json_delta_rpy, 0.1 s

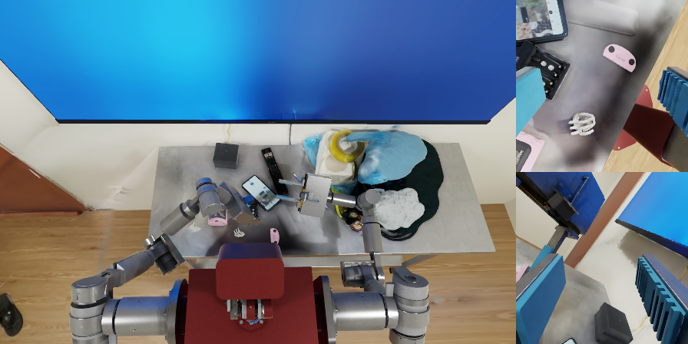R 415 -108 245, 16 98 10, 78 -19 59, 48. L 351 -4 172, 0 -46 -89, -85 -47 24, 74. Camera -36 -6 1311, 44 -2 -90, -2 -100 1

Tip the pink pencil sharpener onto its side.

{"left": {"position": {"x": 0.9, "y": 2.2, "z": 3.3}, "rotation": {"roll": 0.5, "pitch": -0.1, "yaw": 0.3}}}
